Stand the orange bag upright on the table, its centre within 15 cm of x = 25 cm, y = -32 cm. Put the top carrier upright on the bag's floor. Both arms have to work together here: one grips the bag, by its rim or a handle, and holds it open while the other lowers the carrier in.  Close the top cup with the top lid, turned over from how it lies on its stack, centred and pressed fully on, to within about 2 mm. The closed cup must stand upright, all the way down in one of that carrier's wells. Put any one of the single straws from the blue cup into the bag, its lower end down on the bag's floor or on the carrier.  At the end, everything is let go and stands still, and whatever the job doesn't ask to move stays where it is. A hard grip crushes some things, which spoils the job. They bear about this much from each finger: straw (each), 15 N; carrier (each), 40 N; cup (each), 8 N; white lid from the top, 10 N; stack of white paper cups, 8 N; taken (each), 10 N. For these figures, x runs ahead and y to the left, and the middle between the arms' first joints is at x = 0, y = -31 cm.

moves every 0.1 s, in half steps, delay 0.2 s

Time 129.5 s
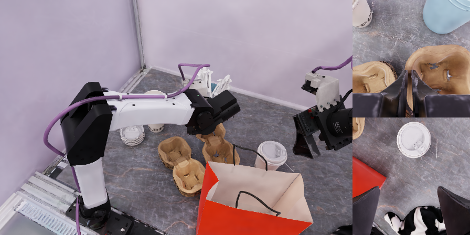C548 R583617336473579554587497549080 L514647375492563577599495514006

R473456411521458508500 L586524507503522486495
R467456407521456508500 L572532506503518486495
R467464412519458509500 L560534503503514486495
R459468409519458509500 L548546499502512488495
R456474406519456509500 L534560494499510492495
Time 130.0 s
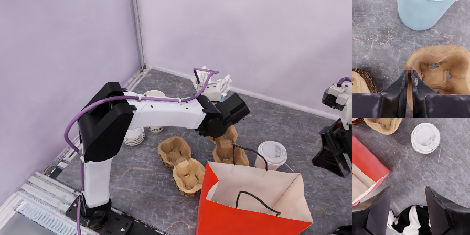C548 R581608323461572558576490564050 L525653378502562578600492504006

R453480409517456510500 L524564490498510494495
R446490408513456510500 L519566488497508497495
R438504409511454511500 L515562489498508496495
R433514409507454510500 L515558489498506494495
R430524412502454510500 L510554487497506497495
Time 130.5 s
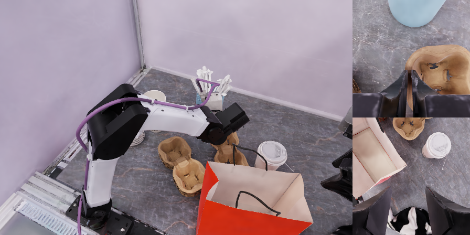C548 R575604308448564556562482577050 L528662379504562579600492502006

R427530416499456509500 L510546487497506497495
R424538419496456510500 L510542487497506497495
R438528437496464510500 L510532487497506497495
R459512459498478510500 L510524487497506497495
R475498478499488509500 L510518487497506497495
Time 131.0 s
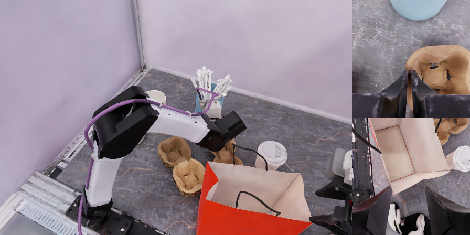C548 R565610294436564543542482589050 L527670378503562578600494502006

R481498486498490510500 L507518486497506497517
R485496489498492510500 L507518486497506497517
R485496489498492510500 L507518486497506497515
R485496489498494510500 L508514488497506497500
R486496488497494508500 L510508493
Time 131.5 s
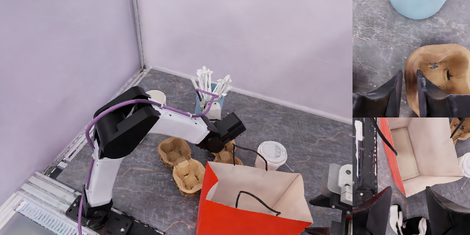C548 R562611292434563541538481591050 L527671378503563578600493501021

R490498491496496506500 L507502497
R495500493
L502472495496500502500
L503444492494498502500
L520442470478496505500
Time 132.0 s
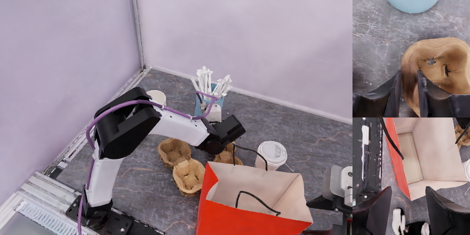C548 R560611290430561538536483592050 L529672377506564577600491499022

L538440451465494504500
L531458454468492503500
L514490442463492511540
L494514440460490517540
L499508442460490517540
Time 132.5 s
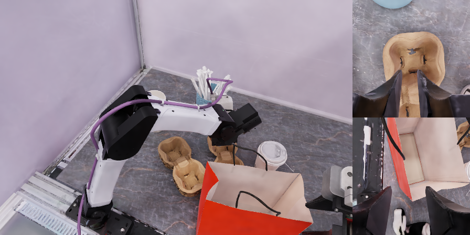C548 R560611290430561537535484592050 L537663372508571570599490499027

L501496456470490511526
L496490460475492508522
L493490464477492508511
L497490468479492507500
L501490471481492506500
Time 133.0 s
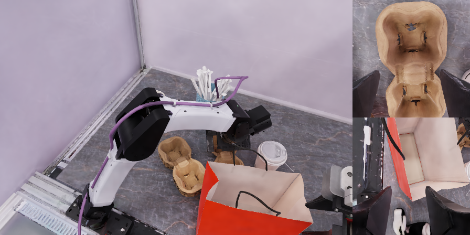C548 R560611290430561537535484592050 L540665365502583556600496503085

L500488474483492507500
L498488475483494507500
L498488475485494506500
L497488477485494506500
L492488482490494507500
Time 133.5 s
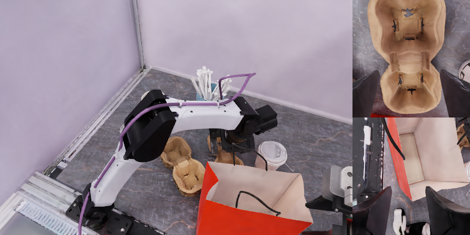C548 R560611290430561537535484592050 L542665361499588548600498504085

L491488489493494505500
L488488492495494504500
L489486494497494503500
L491486495497494503500
L492488497
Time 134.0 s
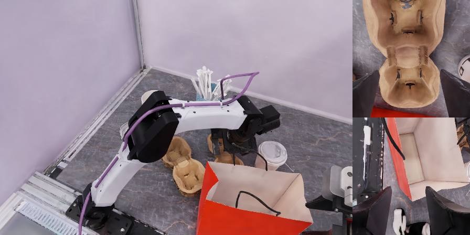C548 R560611290430561537535484592050 L543665359498590544600500505085

L493492499
L493500499
hold
hold
hold
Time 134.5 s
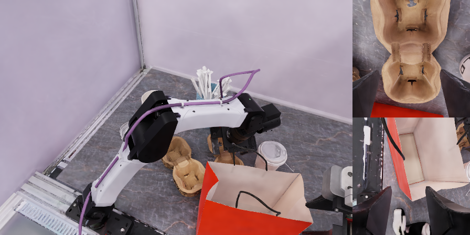C548 R560611290430561537535484592050 L542663358496590543600501508085

L503498503
L503498503
L503498503
hold
hold
hold
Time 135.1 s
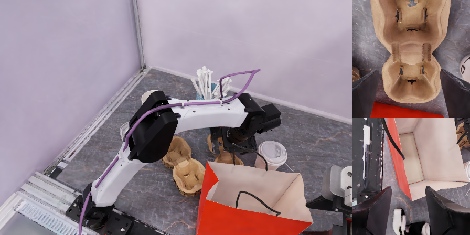C548 R560611290430561537535484592050 L542663358496590543600501508085

R483494501504488498500 L501510506
R468488501507474495500 L500518511
R451484501509468492500 L500528515
R441484505509466492500 L499534518
R443488509508480492500 L496540521
R447490514507492495500 L492544523500500500500
R449492517 L492552517
R448492522504508500500 L494556511
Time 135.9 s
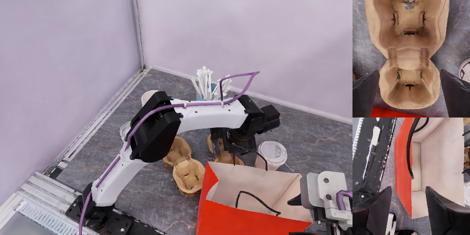C548 R550609289427563524513479597050 L543666360496590543600501508085

R466494521503512503500 L497544508
R482498519501512502500 L497530508
R495504515499512503500 L496518506
R498506510498508501500 L493512505
R497508508498506501460 L491512504
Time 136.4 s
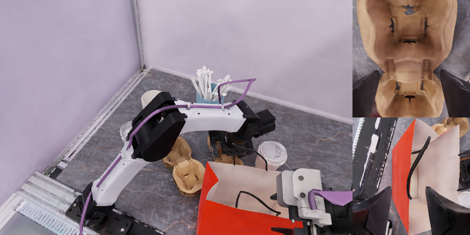C548 R543607291427563526513475596050 L543672361496590543600500508085

R496508506498504501460 L491512504
R497506503498502501461 L491510504
R496502500498500501487 L495504504
R497500499501498502494
R498502496
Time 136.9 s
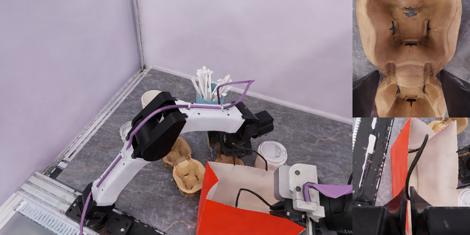C548 R543608292428563528516476596006 L542674362496590543600501508085

hold
hold
R499504503506500498497 L499496498500498500465
R501508508514504496497 L499496498500498500465
R502510504517504495497 L499480498500500500474
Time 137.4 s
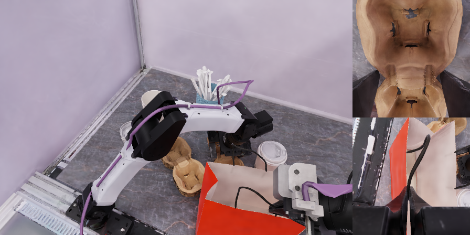C548 R543607293428563528516476596003 L542674362496590543600501508081

R504514498517504495497 L499462498500500500483
R504516494515504494497 L498434494504512498483
R505514496515506494497 L499406494506522493483
R506514498515508494497 L500382489511536489490
R507514495512510493497 L500364485513546486490
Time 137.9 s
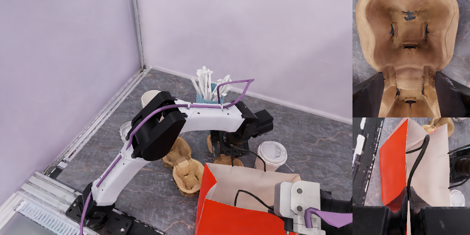C548 R542607292428559536515462591003 L541673362496590542600502506068

R508514494512510493497 L496364480516554487490
R508514494512510493497 L498376479516558487490
R511516495512510493497 L501388478516560487490
R511516495512512493497 L506392478516560487490
R508518488510506493497 L508390479515560485490
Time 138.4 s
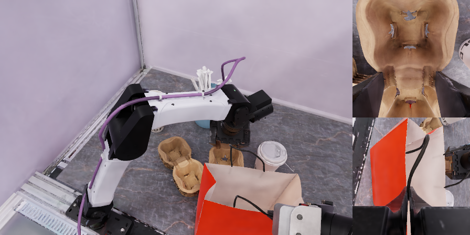C548 R542607291429555544514450586003 L539652361512587547598496481067

R502522480508502492497 L510386478517562484490
R502522484502502495497 L507386475517562484490
R504520490496502495497 L507384475517562484490
R510520498493506494497 L506386473517562484490
R511520500491506495497 L509382475516562482490
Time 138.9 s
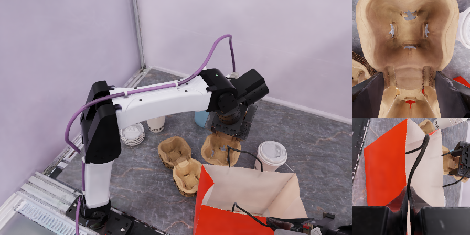C548 R541607288429551548511441580003 L538635358533583545586493450067

R508520499491506495497 L509376475517562480490
R510520498491506495497 L506366473518562477490
R508520499491504495497 L499366472517562478490
R508520499491504495497 L494368470517560480490
R507518497491504495497 L491374465516560480490
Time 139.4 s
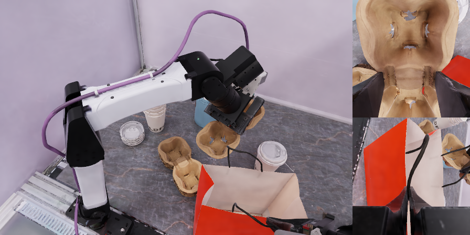C548 R541607288429551548512441580003 L538619355552577536563493423067

R507518497493504494497 L486382458516562482490
R507518495493502494497 L482394451514560483490
R507518495493502494497 L479406450514554483490
R507518495493502494497 L479418450511548485490
R505516496493500494497 L480430454509540485490
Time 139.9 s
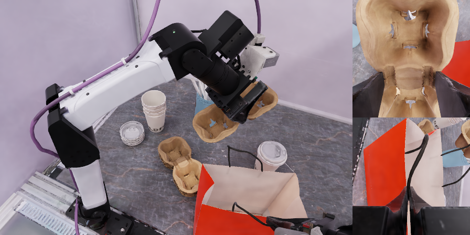C548 R541607288429551549513442580003 L537602351568570522535496406067

R505516496493500494497 L485436459509534485490
R505516496495500493497 L487446464507528486490
R505514496495500493497 L489450468507522486490
R505516496495500493497 L492448471506520484490
R505516496496500495497 L492448471506518484490
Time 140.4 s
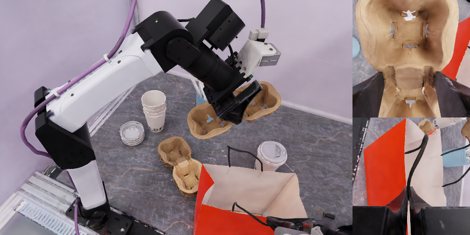C548 R541607288429551549514442580003 L535595345572568511516498401067

R505516496496500495497 L492448471505518485490
R505516496495500493497 L491446469505518485490
R505514496495500493497 L494450475505516485490
R505514496495500493497 L497456477503512486490
R504514494495500493497 L498462481503510486490
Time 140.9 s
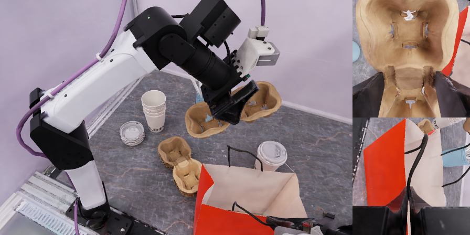C548 R541607288429551549514442580003 L533593343574567507509500400067

R504514494495500493497 L501462482503508486490
R504514494495500493497 L501462482503508486490
R505516496495500493497 L502464484503508486490
R505516496495500493497 L501466487503506488490
R507516495495500493498 L503472492502504490490
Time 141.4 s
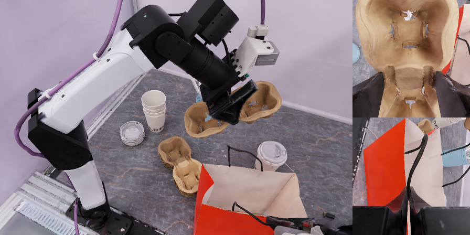C548 R541607288429551549514442580003 L533592342574567505507500400067

R505516496495500493497 L505482496501502493490
R505516496495500493498 L506494499
R504516494495498493497 L506504499
R504516494495498493497 L505506502
R504516494495498493497 L505506502
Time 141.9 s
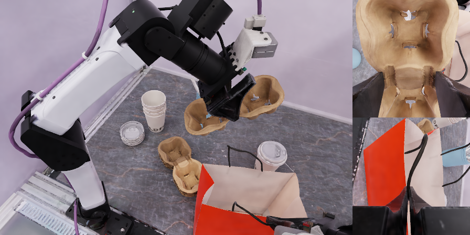C548 R541607288429551549514442580003 L532587341578562504505501400067

R504516494495498493498 L506506504
R505516496495500493498 L503506503
R505516496497500493498 L502508504
R505516496497500493498 L501508502
R504516494495498493498 L501508502
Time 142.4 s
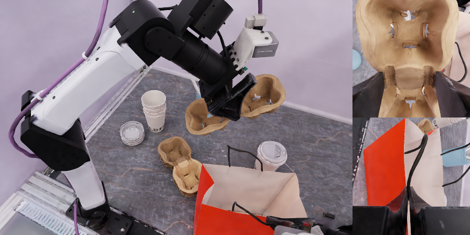C548 R541607288429551549515442580003 L533587341579562504504501400067

R507516495495500493498 L501508502
R505516496495498493497 L495498474500504500490
R504516494495498493498 L490486446499508498490
R504516494495498493498 L486480432500512496490
R505516496497498493498 L476464423501510493490
R505514496497498493498 L466460425501508493490
R505516496497498493498 L469466433500506496490
R505516496497498493498 L471476427500506500490
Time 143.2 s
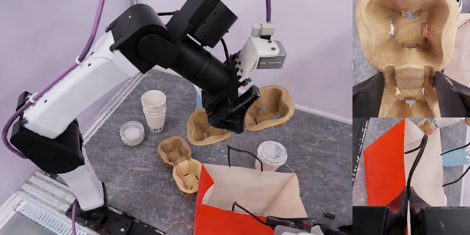C548 R541607288429551549515442580003 L533585330580560496495501400067

R505516496497498493498 L473484427499506503490
R505516496497498493498 L473486431502504504490
R505514496497498493498 L480494432501504508490
R505516496497498493498 L488504436503502512490
R505514496497498493498 L492508449503500512490
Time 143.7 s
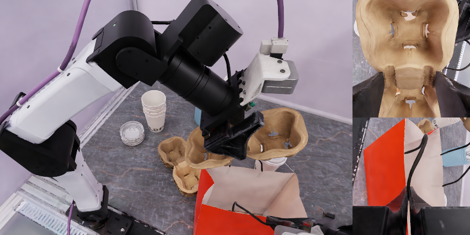C548 R541607288429551549515442580003 L532583314579559487484501401067

R505516496497498493498 L514540472505496522490
R505516496497498493498 L532568493506492530490
R505516496497498493498 L536568504506490530490
R507516495497500493498 L538574508506490530490
R507516495497500493498 L535570507505492528490
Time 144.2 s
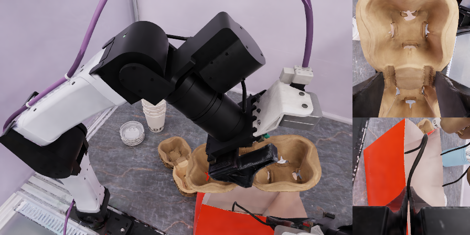C548 R541607288429551549515442580003 L535587302573566483478501403067

R507516495495500493498 L524548510507492521490
R509516496495502493498 L524552511507494521490
R512516497495506493498 L523560514506494524490
R509516490495504493498 L516572517506494525490
R509516485495506493498 L511584517505496528490
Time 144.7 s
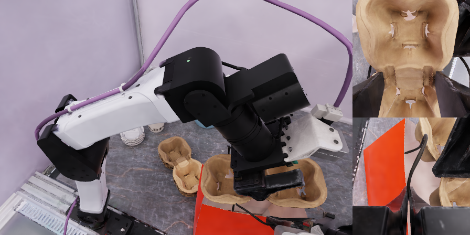C548 R541607288429551549515442580003 L543599303563576487479500402067

R509516481497504493498 L506600515505496528490
R508516477497502493498 L504604514503496527490
R507516480497500493498 L501604513502496521490
R505516481497496493498 L503590512501496513490
R506516484497496493498 L505588513501496506490
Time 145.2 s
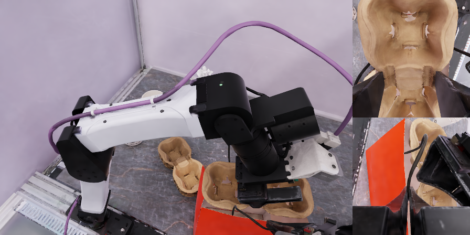C548 R540607286430551550516443580003 L544614304551585489479500402067

R507516486497496493498 L504576514503496501490
R507514486497496493498 L501566513502496499490
R506514489497496493498 L501566508
R506514489497496493498 L504574509502496499490
R506514489497496493498 L504570509501496497490
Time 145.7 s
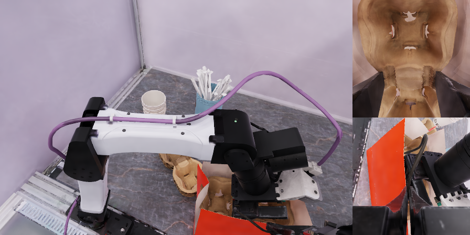C548 R540607285430551550516443580003 L544634305543590490479499402067

R506514489497496493498 L505566511501496497490
R506514489497496493498 L507568510
R507514491497496493498 L507568510501496497490
R507514491497496493498 L505576511
R507514491497496493498 L502584510503498501490
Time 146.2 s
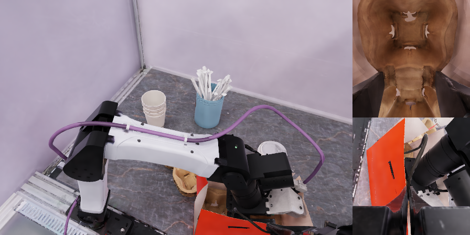C548 R540607285430551550516443580003 L544651305541591490480499402067

R507514491498496494498 L499590509502498504490
R507514491497496493498 L501582508
R507514491498496494498 L499574509502498506490
R507514491497496493498 L499562507
R507514491497496493498 L499556507
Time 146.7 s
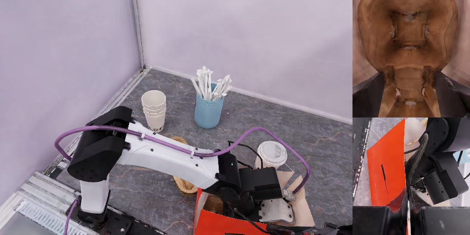C548 R540607285430551550516443580003 L544665305542590491480499402067

R507514491497496493498 L499542507
R505514491497496493498 L499534507
R505514491498496494498 L497528508
R505512491498496494498 L497528508
R505512491498496494498 L497528508502498506514
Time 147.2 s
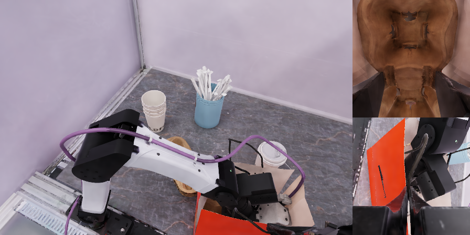C548 R540607285430551551516443580003 L544670305543590491481499402067

R505512491498496494498 L497526508502498506510
R505514491497496493498 L499526507502498506509
R506512493498496494498 L495522504
R506512493498496494498 L493518503
R506512493498496494498 L493516503
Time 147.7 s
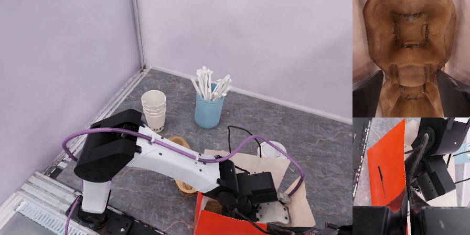C548 R540608285430551550516443580003 L545671306543590491482499402074

R505512491498496494498 L493500503
R505512491498496494498 L491488504
R506514493497496493498 L491480504
R506512493498496494498 L491480504
R506512493498496494498 L491474504
R506512493498496494498 L491468504
R506512493498496494498 L491462504
R505512491498496494498 L491456504
R505512491498496494498 L493450503
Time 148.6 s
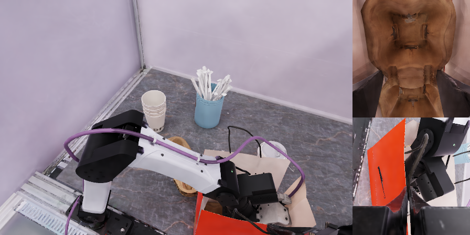C548 R540608285430551550516443580003 L545671306542590491481499402074

R506512493498496494498 L493450505
R506512493497496493498 L495452504
R506512493497496493498 L497454503
R506512493498496494498 L499456503
R506512493498496494498 L502456504
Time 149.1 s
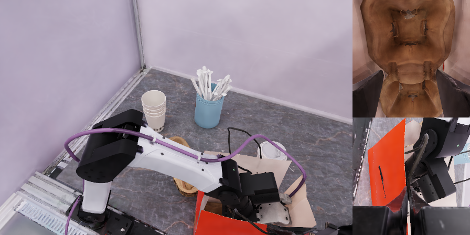C548 R540608285430551550516443580003 L544670306540591492481499402074

R506512493498496494498 L502456504
R504512494497496493498 L502456504
R504512494497496493498 L503460501
R504512494498496494498 L501468502
R504512494498496494498 L501476502
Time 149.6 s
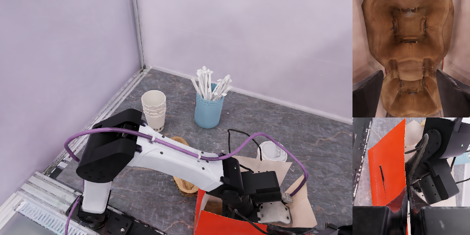C548 R540608285430551550516443580003 L544668306538592492482499402074

R504512494498496494498 L501482502
R504512494498496494498 L501490502
R504512494498496494498
R504512494498496494498 L498506501
R504512494498496494498 L498508501
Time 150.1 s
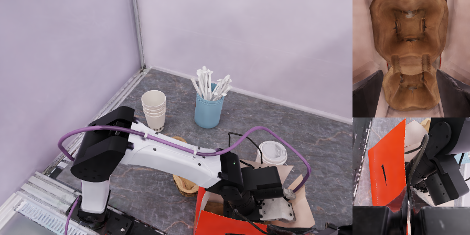C548 R540608285430551550516443580003 L544664306541591492482500402075

R504512494497496493498 L498508501
R504512494498496494498 L498506501
R504512494498496494498 L497506499
R504512494498496494498 L497506499
R504512494498496494498 L498506501
R504512494498496494498 L498506501
R504512494497496493498 L498506501
R504512494498496494498 L497506499500502500460
R504512494498496494498 L498506501500500500460
R504512494498496494498 L498506501500500500465
R504512494498496494498 L497506499500500500493
R504512494498496494498 L497506499
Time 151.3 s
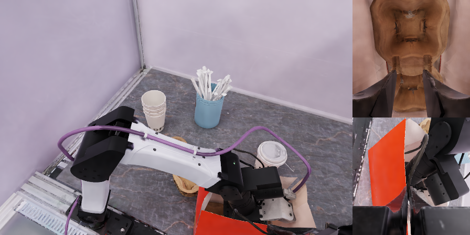C548 R540608285430551550516443580003 L544664306541591492482500402036

R504512494498496494498
R504512494498496494498
R504512494498496494498
R501512497498492494498 L494470496498500496500
R498512501498488494498 L485442491498500490500
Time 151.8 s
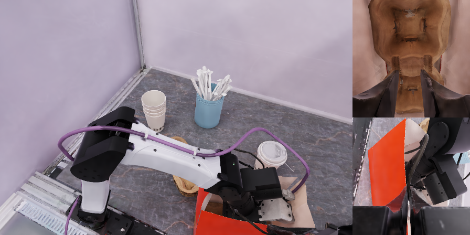C548 R540608285430551550516443580003 L544665306541591492482500402031

R500512504498490494498 L480414493498500486500
R501512508498492494498 L473398494497500484500
R502512510498494494498 L472402495497500488500
R502512510498498494498 L472410495497500493500
R502514510497498493498 L478410494495500493500
R502514510497500493498 L485400495494500492500
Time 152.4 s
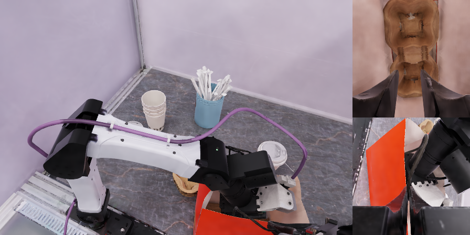C548 R541607286429551549514443581003 L542650306551585492482502402031

R504514509497500493498 L489416494494500492500
R505514507497500493498 L489414494494502492500
R504514505497500493498 L486416493494502492500
R504514505497500493498 L488404492494502492500
R504514505497500493498 L490418491494502492500
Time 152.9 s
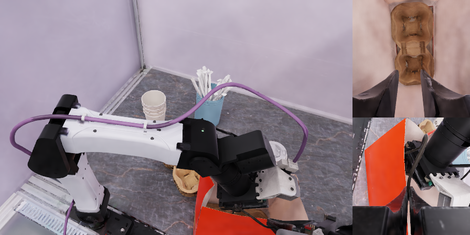C548 R541607287429551548514443581003 L540635306557582492482503402031

R504514505497502493498 L487414490492502492500
R503514503497502493498 L483414492493502494500
R503512503497502493498 L483404492492502492500
R504514505497502493498 L488422492493502494500
R504514505497502493498 L487426499491502495500
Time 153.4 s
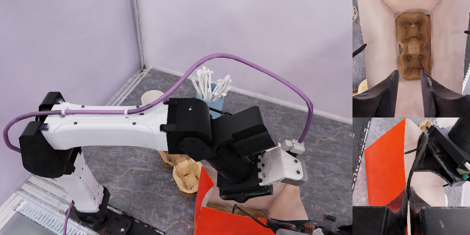C548 R541607287429551548514443581003 L540620306563577491482504402031

R504514505497502493498 L483428507492502497500
R503514503497500493498 L486414513493500494500
R503514503497500493498 L497434538493498494500
R503514503497502493498 L504470561493496499500
R503514503497502493498 L510504580493496505500
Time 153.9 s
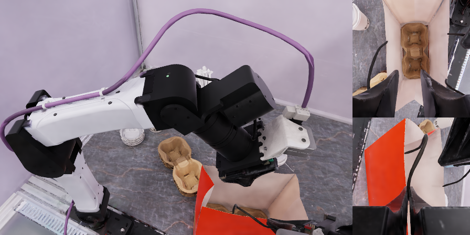C548 R541607287429551548514443581003 L538602308571570491483504401031

R504514505497502493498 L512516560494500507500
R504514505497502493498 L520508552494502502500
R504514505497502493498 L525498554495502498500
R503514503497500493498 L530494572496500495500
R503514503497502493498 L527496558
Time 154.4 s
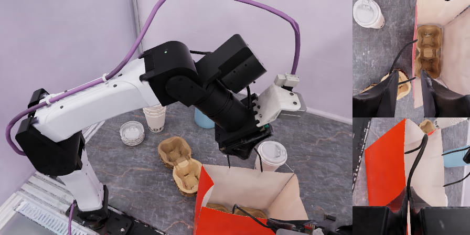C548 R541607287429551548514443581003 L539600322571570494490502401031

R503514503497502493498 L532500556497500497500
R503514503497502493498 L539500555496500495500
R504514505497502493498 L547496569495496493500
R504514505497502493498 L538500560496496495500
R504514505497502493498 L542516554497498497500
